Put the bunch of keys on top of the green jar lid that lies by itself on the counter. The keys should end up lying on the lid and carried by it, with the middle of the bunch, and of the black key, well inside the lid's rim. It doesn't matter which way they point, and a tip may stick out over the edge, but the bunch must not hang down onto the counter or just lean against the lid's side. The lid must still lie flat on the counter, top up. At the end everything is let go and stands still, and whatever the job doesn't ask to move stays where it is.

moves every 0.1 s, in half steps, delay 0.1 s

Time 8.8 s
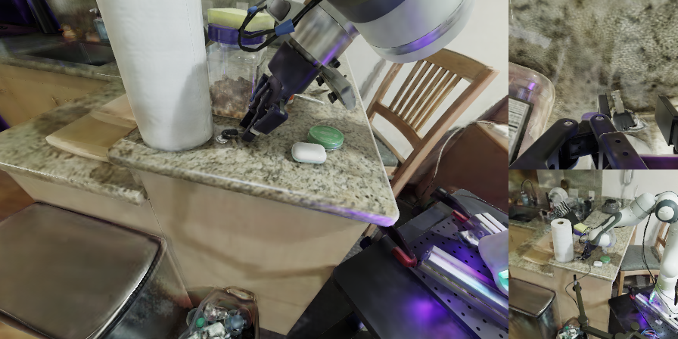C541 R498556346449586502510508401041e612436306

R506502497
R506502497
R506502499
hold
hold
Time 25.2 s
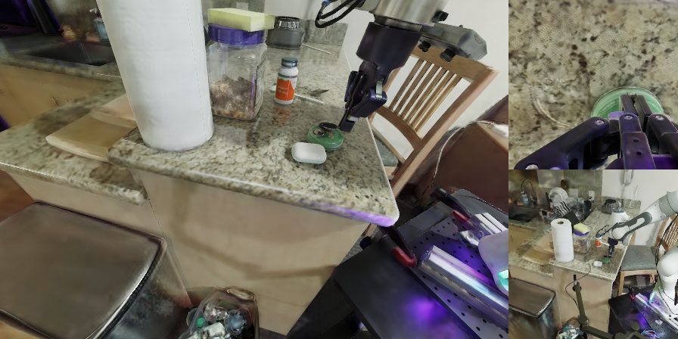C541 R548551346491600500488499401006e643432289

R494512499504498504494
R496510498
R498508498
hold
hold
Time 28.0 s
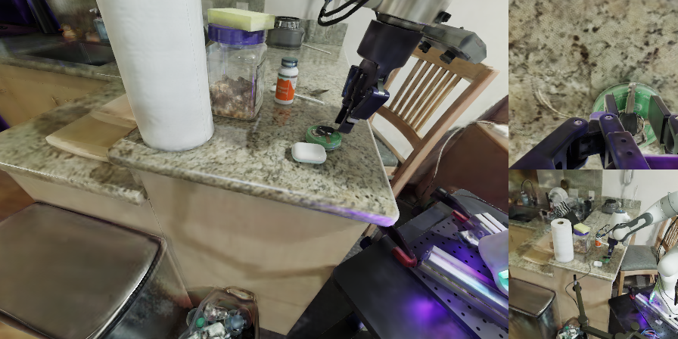C541 R546549346488599502488501401032e645432288

R508396497498500496508
R510410499498500496514
R512426501498502496507
R512456501499502494505
R512480501499502492500
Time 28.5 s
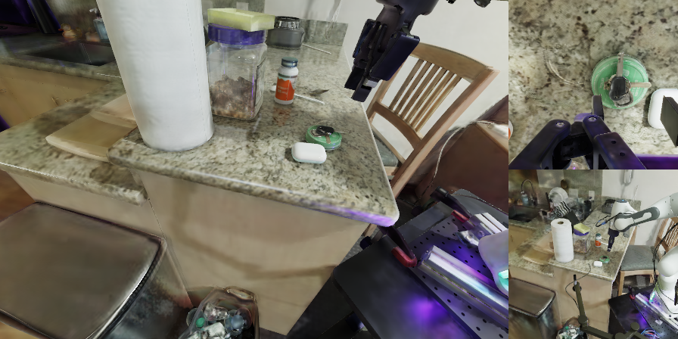C541 R546533346486599502489501401050e652434283

R512494501499502492500
R512500501499502492500
R510500503499502492500
R510500503499502492500
R508500503499502494500
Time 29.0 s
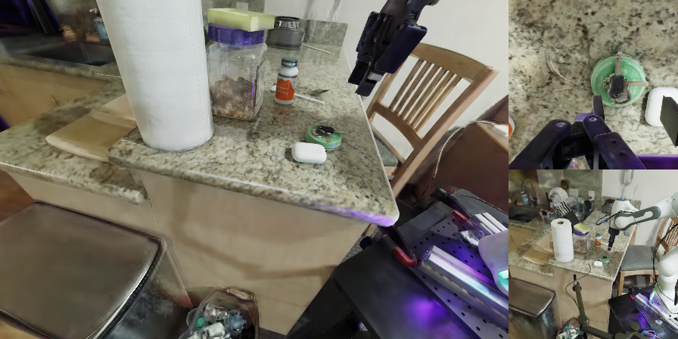C541 R546531346487599502490501401050e653434283

R504500504
R500502504
R498502504
R498502502
hold
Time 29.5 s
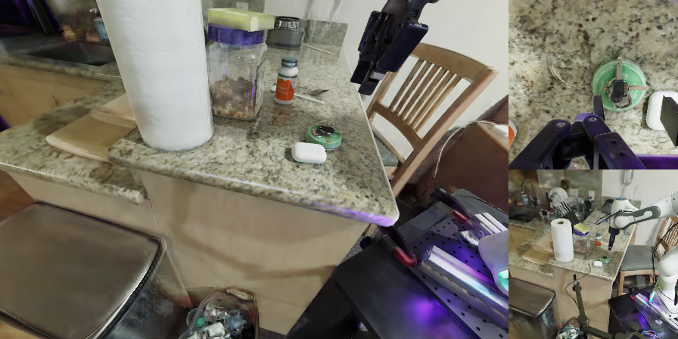C541 R547531346489599502489500401050e653434283

hold
hold
hold
hold
hold
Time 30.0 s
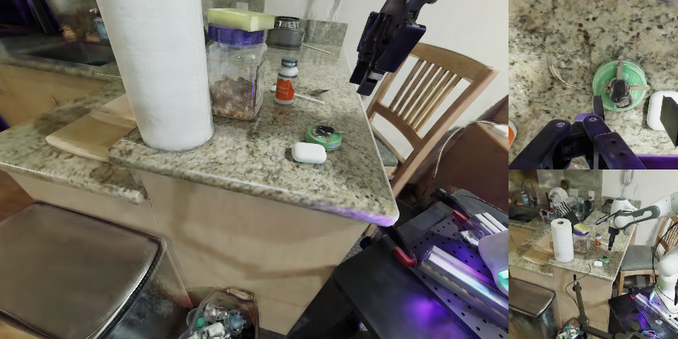C541 R547531346489599501489500401050e652434283

hold
hold
hold
hold
hold
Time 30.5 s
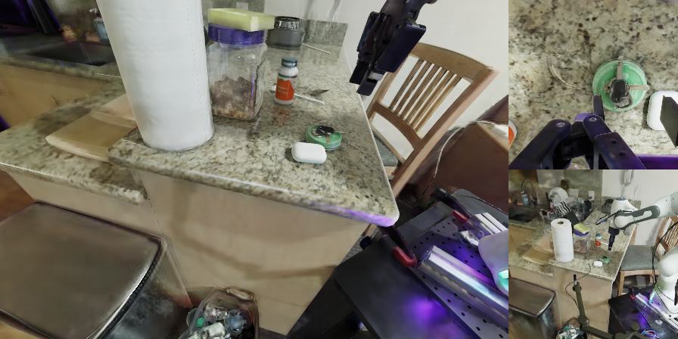C541 R547531346489599501489500401050e652434283

hold
hold
hold
hold
hold
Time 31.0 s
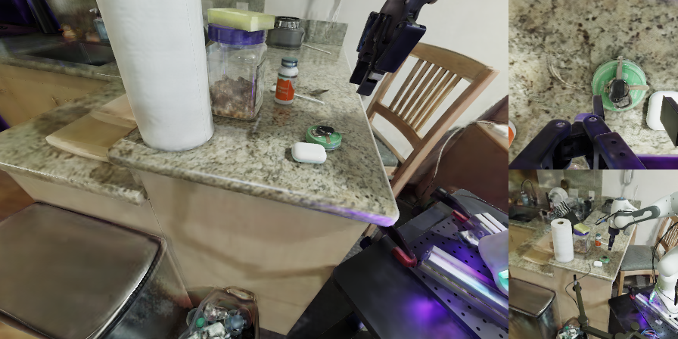C541 R547531346489599501489500401050e652434283

done
